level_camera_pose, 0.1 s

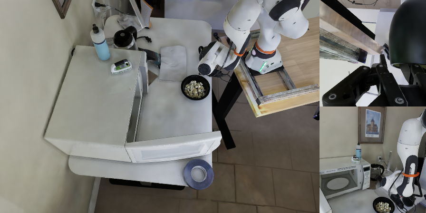R 349 1166 953, 35 55 75, -93 18 31, 28. Camera 1275, 0 90 44, 100 0 0
R587791488535555575407518531028

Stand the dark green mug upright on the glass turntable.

R587791488535555575407517531029
